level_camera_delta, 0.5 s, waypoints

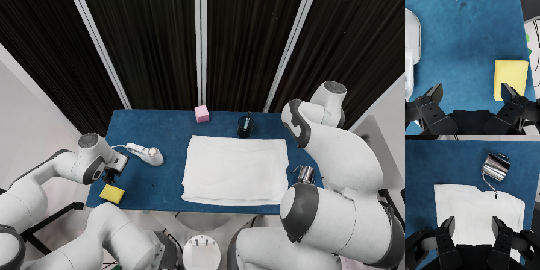R 418 876 513, 0 100 0, -2 0 -100, 55. L -406 1029 422, 1 100 4, -32 4 -95, 85. Camera 1147, -1 85 52, 100 1 0

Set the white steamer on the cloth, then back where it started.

R500500500500500500499 L591482637496499501501
